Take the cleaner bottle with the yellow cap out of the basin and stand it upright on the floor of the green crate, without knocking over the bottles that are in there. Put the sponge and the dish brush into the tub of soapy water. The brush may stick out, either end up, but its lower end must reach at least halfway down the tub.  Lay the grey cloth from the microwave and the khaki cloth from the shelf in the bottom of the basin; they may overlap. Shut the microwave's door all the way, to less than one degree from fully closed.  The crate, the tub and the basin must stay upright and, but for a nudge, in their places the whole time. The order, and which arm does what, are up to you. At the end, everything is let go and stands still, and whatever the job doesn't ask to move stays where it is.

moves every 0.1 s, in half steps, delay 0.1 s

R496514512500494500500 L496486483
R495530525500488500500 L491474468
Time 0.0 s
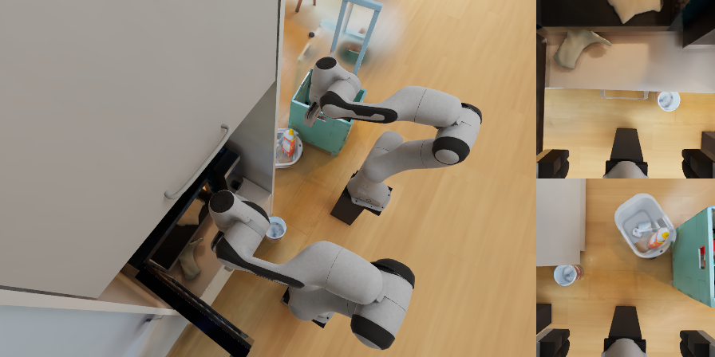C565 R555765451503600498551501586078e654704389 L473765323503600498550501587078e574704263

R488558548500474500500 L485448436500500500489
R485588569500466500500 L481428408499502498489
R479616590499456498500 L476414382502502499491
R476632599500450496500 L475408369
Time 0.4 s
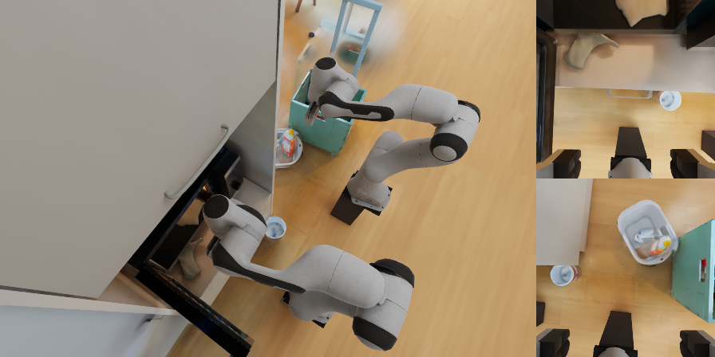C565 R553773459500600499539501592078e650702393 L469757314503600499549500587063e575704262

R472640604500446496500 L472416361507502496486
R469642603500446496500 L469426360510502493500
R469640603500444496500 L464442359515504490486
R469638603500444496500 L458454358518504488500
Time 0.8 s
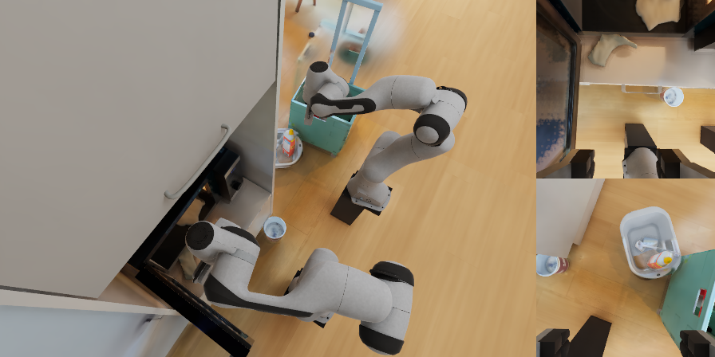C565 R549792474499600499513501599078e637697405 L464745293504600506549493587043e576705260

R469636606501444494500 L450468356524504482486
R465632608501444494500 L442480354526504478495
R464636607501444494500 L431490356529504474486
R462640603501446497500 L424494361532506472500
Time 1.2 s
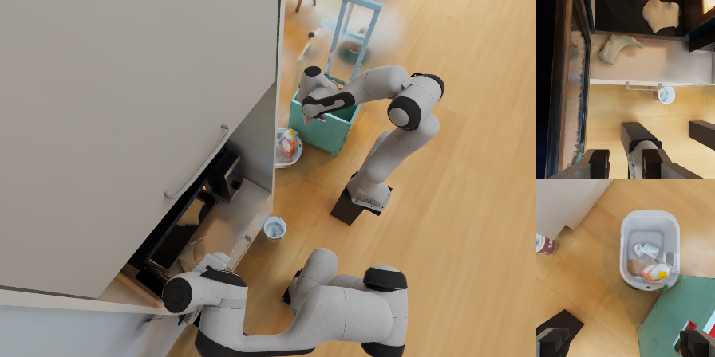C565 R547811489500600500485500599078e618697418 L459740269510597521549477584024e570704258

R462646596499450498500 L422498372535506473486
R466650591499452498500 L421502377535506473500
R470652583498454497495 L428514399527506475492
R476650577498458497495 L436526415522506479500
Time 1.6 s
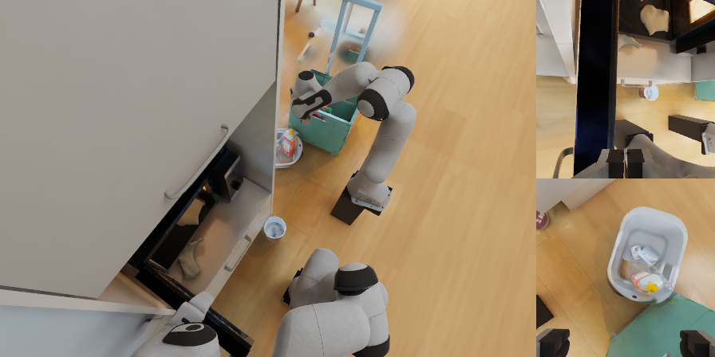C565 R543830501499600500460499592073e598703432 L451741249520590539548456576005e555700260

R477650567499460498494 L448538441515506483496
R475652561500462500500 L458544458512504485500
R477654553498464501491 L471554474509504487500
R479658549498466501500 L478560481507502488500
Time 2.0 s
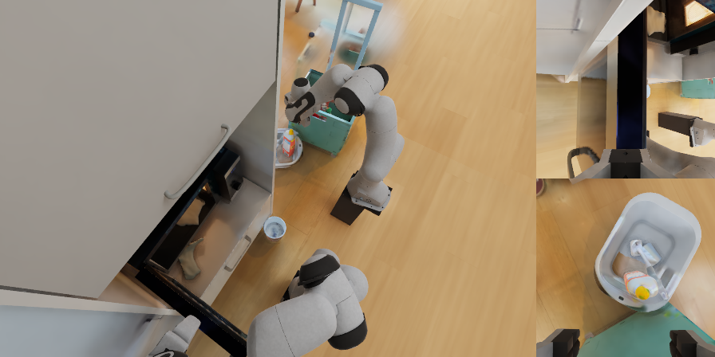C565 R541851510501600501442500582064e584715444 L446748240526585545546448572000e540697264

R482648542498470501494 L487572491506502491500
R482638538497472502500 L491582497506502494500
R483608530497478502500 L496596505
R485582524499484503500 L501606509
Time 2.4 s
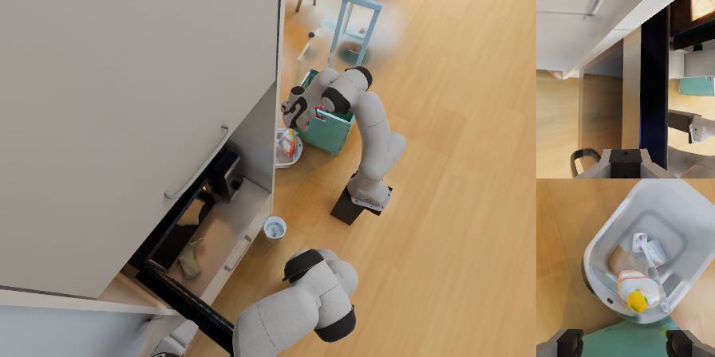C565 R540870514501600500431501572058e577728455 L445757239529584546545446571000e534697267

R488548518499490503500 L504594509
R490526511499494503500 L504578509
R492512505 L502552506
R493508504 L499532503
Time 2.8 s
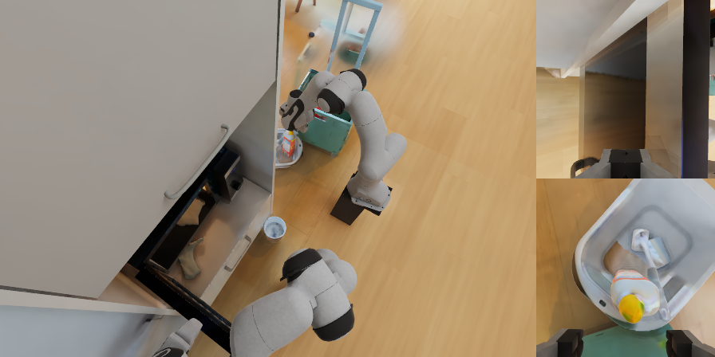C565 R539875516501600500429501571058e575734459 L445768241530583546545445571000e533697268

R497508502 L498520501
R498510501 L497516499
R498510501 L497516499
R498510501 L497514499
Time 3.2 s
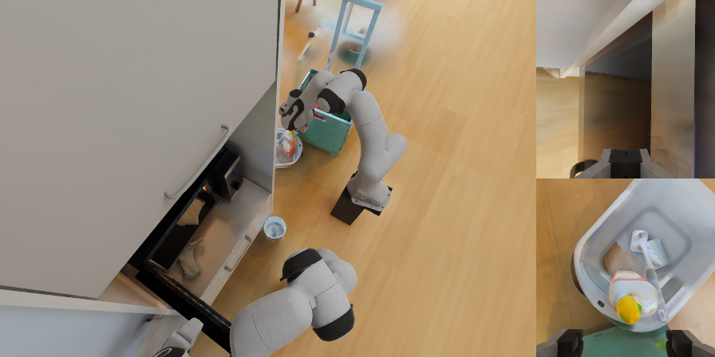C565 R538875516500600500428500570058e576734459 L445769241529583547545445570000e533697268

R498508501 L499512498
R498506501 L497508499
L497504499
hold
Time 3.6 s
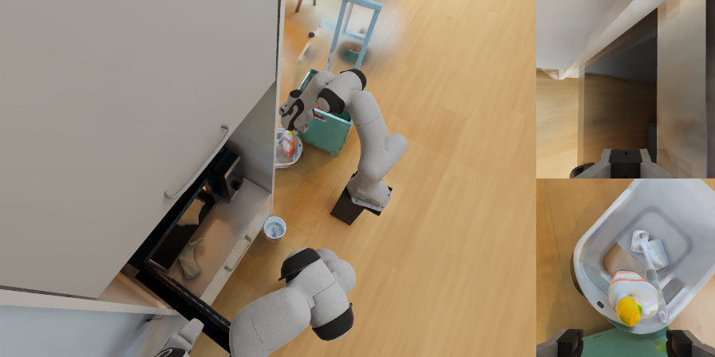C565 R538877517500600499428501569058e576735460 L445771241529583548545444570000e532697268

hold
hold
L499496498
L499496498
L499496498
L499496498
L499496498
L499496498
L500496500
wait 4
R500520500
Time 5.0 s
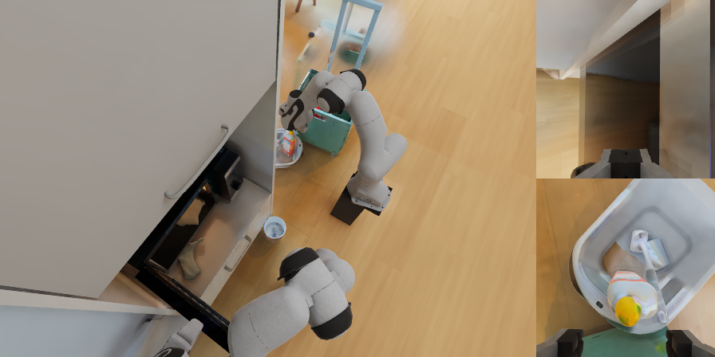C565 R538877517500600500428500569058e575736461 L445770240529583548545444570000e532697268

R500542500
R498570501
R496594505
R493592507
R490582511
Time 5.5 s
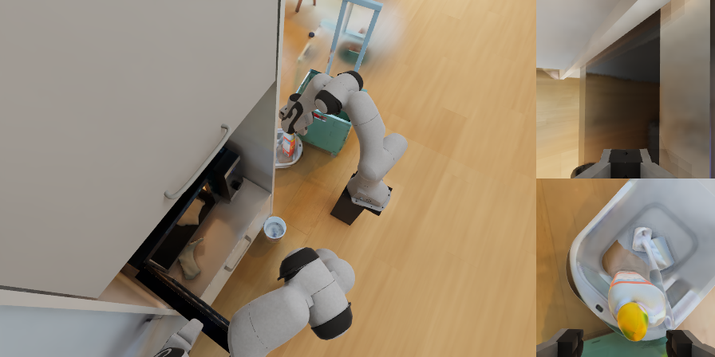C565 R539886516501600500428501569058e574741463 L445770240529583548545444570000e532697268

R491554513
R491528513
R492510510501500502460
R494502509501500502460
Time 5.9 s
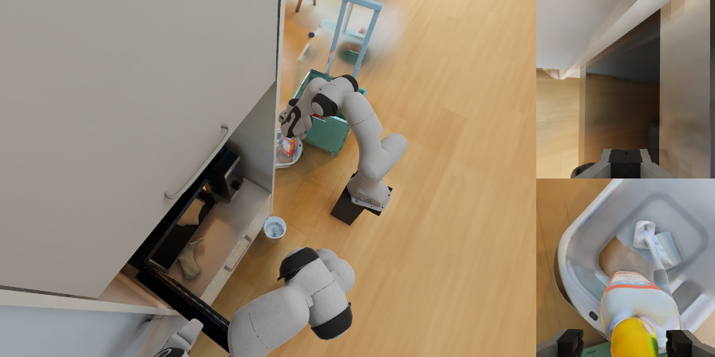C565 R538893516501600500428501569041e572747465 L445770240529583548545444570000e532697268

R494500506501500502460
R497502502498500501468
R497502502498500501468
R497502502500500500468
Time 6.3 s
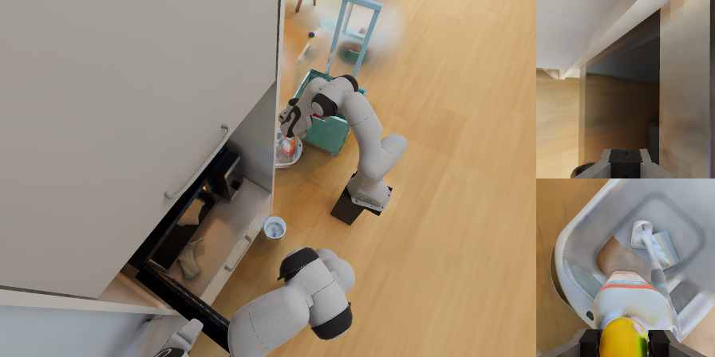C565 R538892517500600500428500570033e572748465 L445770241529583548545444570000e532697268

R499480498
R501458494
R505416490
R509374485
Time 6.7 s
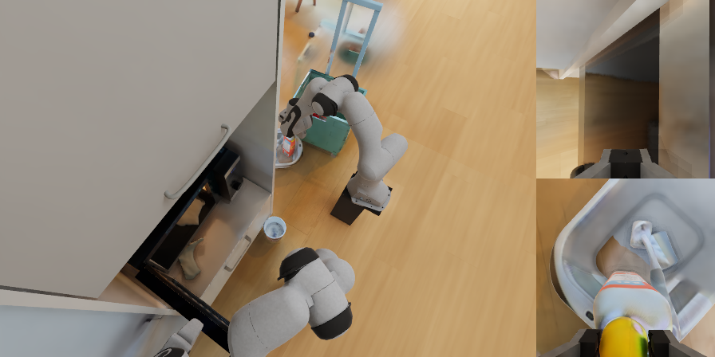C565 R538892517500600500428499570033e573745465 L445770241529583548545444570000e532697268

R516322480
R521286474
R531266470
R539262468500504496490
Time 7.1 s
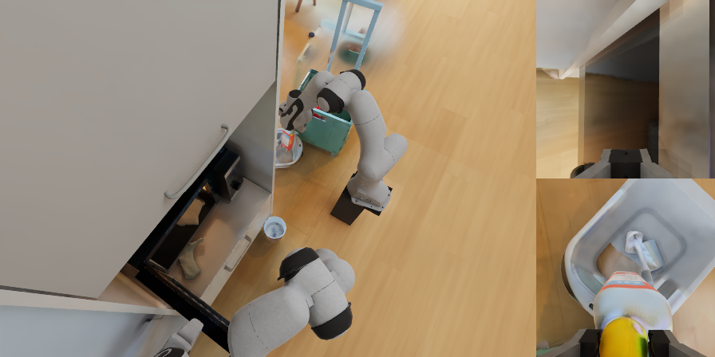C565 R536870519498600500427498569033e579731459 L445770241529583548545444570000e532697268

R552272466500514496490
R564286466500524496490
R578304469500536493490
R589314471501544494490
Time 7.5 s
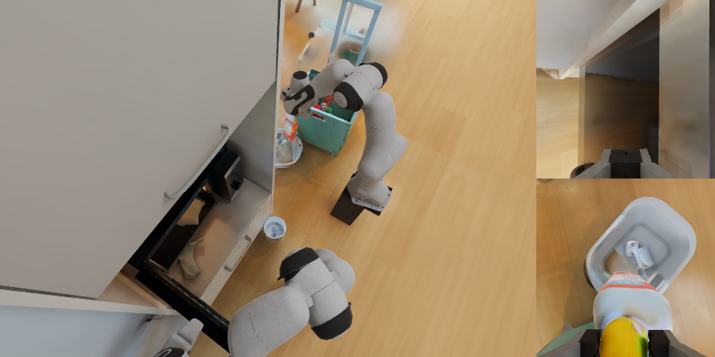C565 R540839518498600499434499575033e591712446 L445770241529583548545444570000e532697268

R595322474501550494490
R596326476501554497490
R601338480501556497490
R605348485501556497490
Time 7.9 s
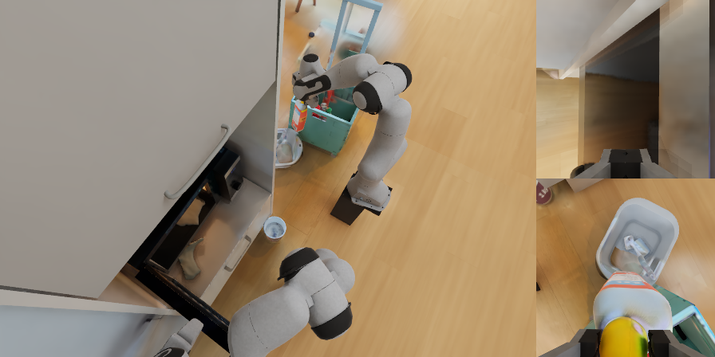C565 R552815519499600499456500590033e605702434 L445770241529583548545444570000e532697268

R614368496501556497490
R621384507502556499490
R633406521502558499490
R639422531501558497490
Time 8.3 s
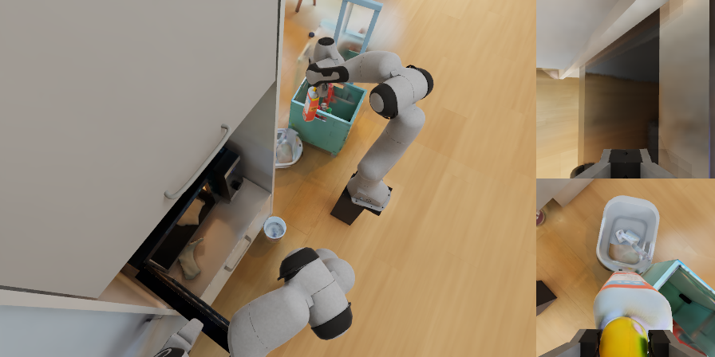C565 R568797523499600500482500598033e616697426 L445770241529583548545444570000e532697268

R647442543499558498490
R650454555499556498490
R654470565500556496490
R653482570500556496490
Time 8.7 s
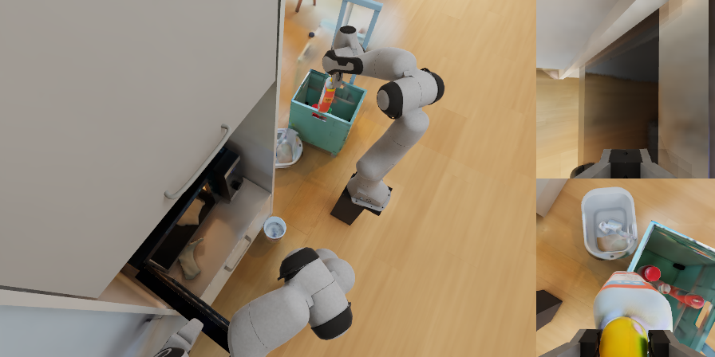C565 R591791532498600500510500599033e621697425 L445770241529583548545444570000e532697268

R638508570498552497490
R623530568497548495490
R597562561496540498490
R576584555497534499490
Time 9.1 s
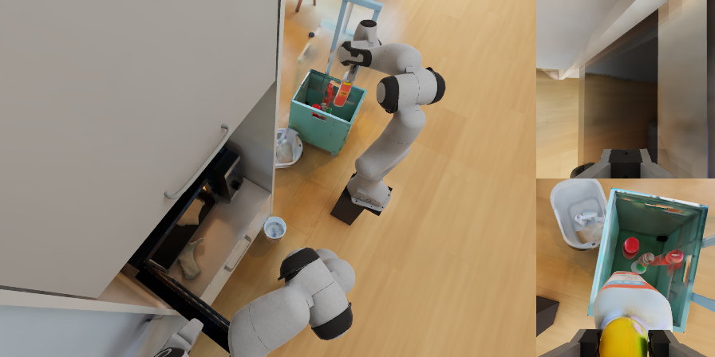C565 R612794541500600500533500594033e621698431 L445770241529583548545444570000e532697268

R552614543500528500490
R536634534500520500490
R520656520500512500490
R511672510500506500490
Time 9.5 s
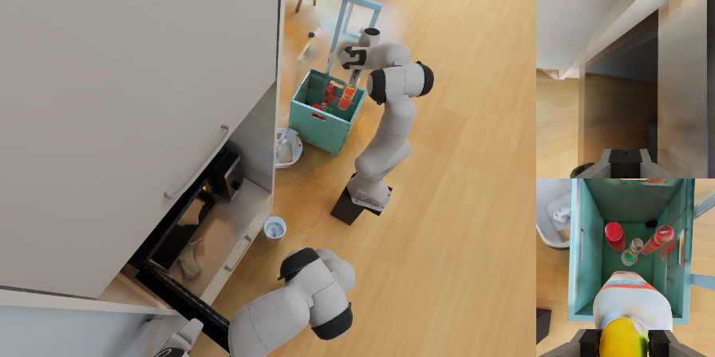C565 R619813547500600500544500590033e615704444 L445770241529583548545444570000e532697268

R504680502
R501682497
R501680497
R503678501
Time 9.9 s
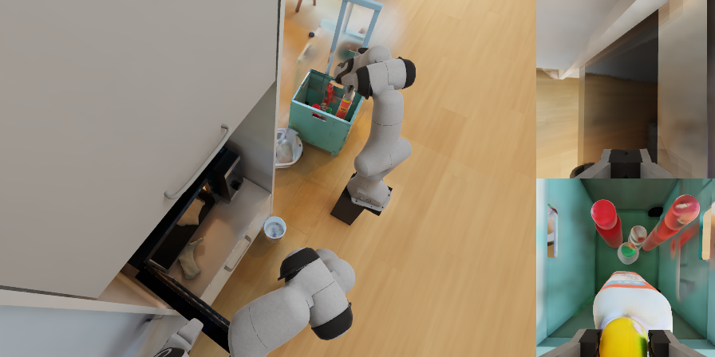C565 R619843547501600499544500590033e609716460 L445770241529583548545444570000e532697268

R503668505
R503660512
R504632517
R505610518
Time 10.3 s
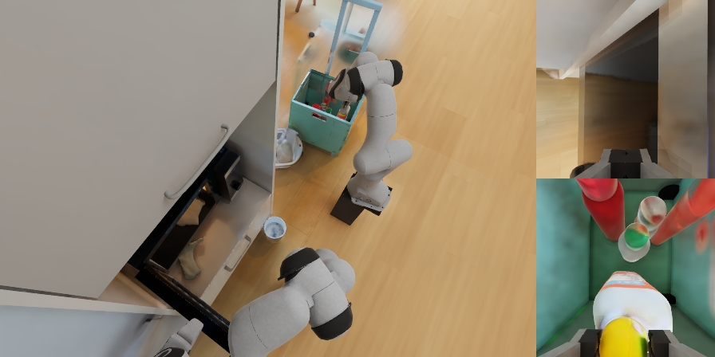C565 R619871545501600498544501590033e607730474 L445770241529583548545444570000e532697268

R503572519
R502544518
R501522516
R500512514
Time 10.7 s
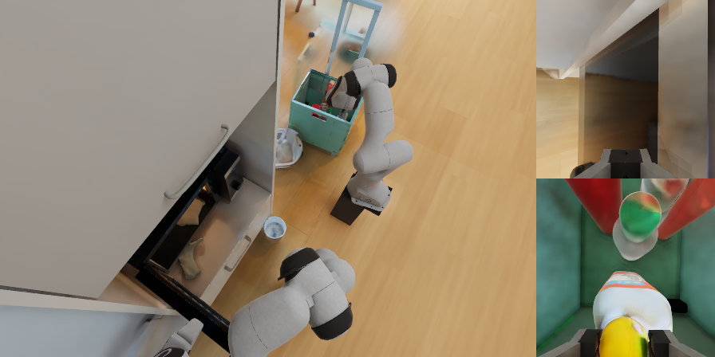C565 R620884546501600498544501590033e608741481 L445770241529583548545444570000e532697268

R500508512
R501510509
R503504508503502501524
R503500505503502501524
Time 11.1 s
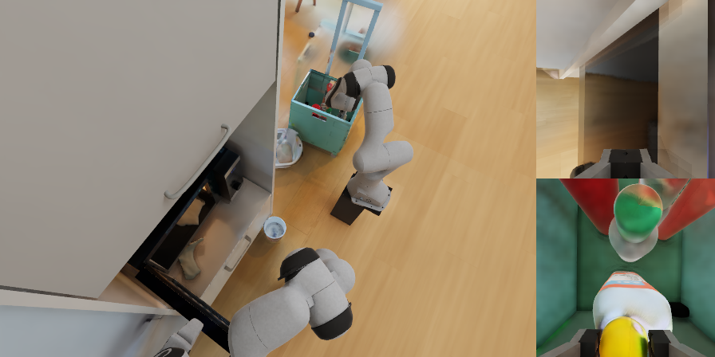C565 R620886547500600499544501590033e608743482 L445770241529583548545444570000e532697268

R502500503503502501523
hold
hold
R503502498
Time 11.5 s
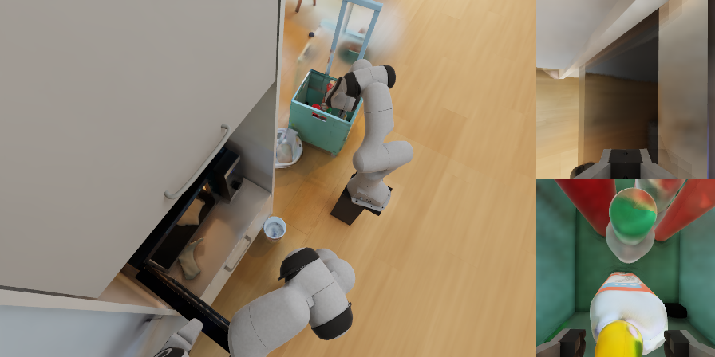C565 R619886548500600499545501589055e608744482 L445770241529583548545444570000e532697268

R503502498
R503502498
hold
hold
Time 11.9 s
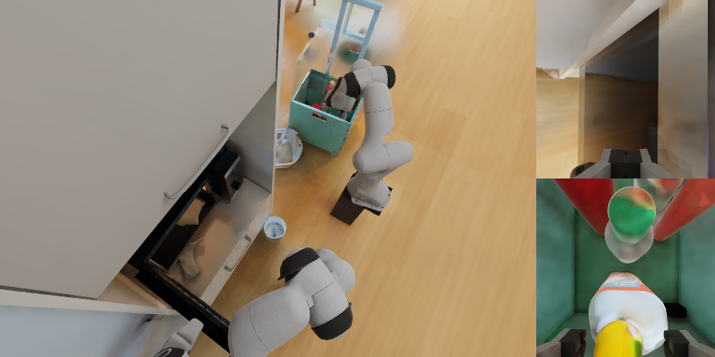C565 R620886548500600500545500589055e608743482 L445770241529583548545444570000e532697268

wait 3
R501476497
R501454497
R501412497
R501374494
R499330487
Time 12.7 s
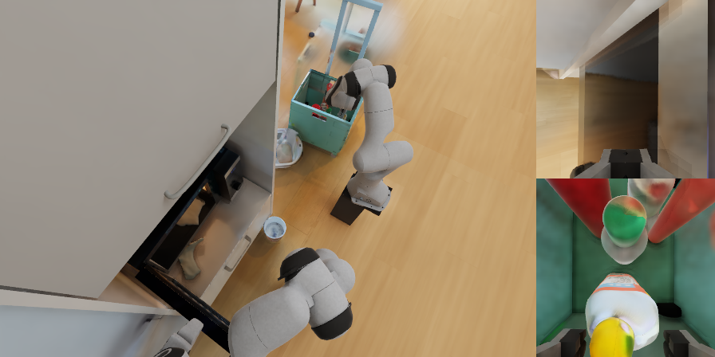C565 R620881550500600502545498589055e608739479 L445770241529583548545444570000e532697268

R496302479
R487294468494496499500
R477302458493494497500
R450338442493486497500
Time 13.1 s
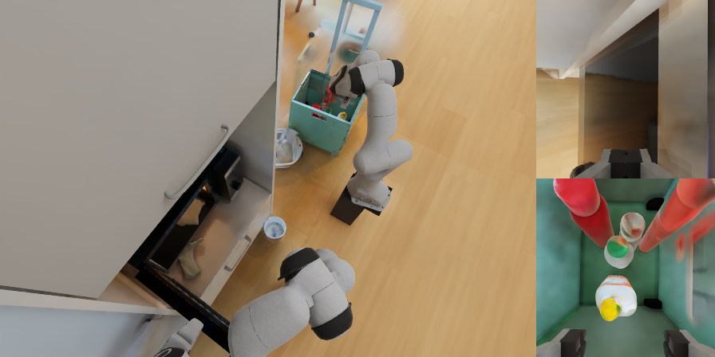C565 R619853552499600503543498590055e608723468 L445770241529583548545444570000e532697268

R427372431493476497500
R391420416494462494500
R367454408494452494500
R347478403494444494500
